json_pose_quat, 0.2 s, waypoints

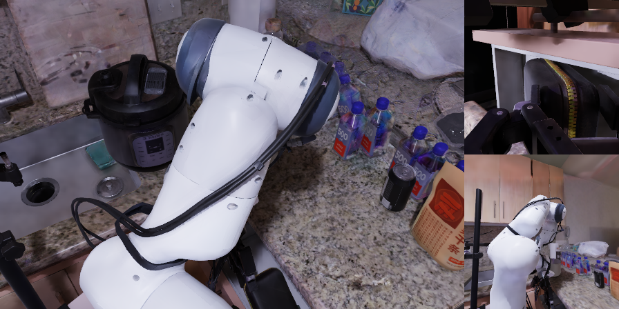R 260 67 -25, -29 -72 -64, 21 60 -77, 54. Camera -124 -239 921, 51 47 -72, 68 -73 0
{"arm": {"position": [0.260, 0.067, -0.025], "rotation": [0.086, -0.157, -0.891, 0.417], "gripper": 0.054}}

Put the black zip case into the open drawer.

{"arm": {"position": [0.263, 0.068, -0.036], "rotation": [0.074, -0.156, -0.893, 0.416], "gripper": 0.015}}
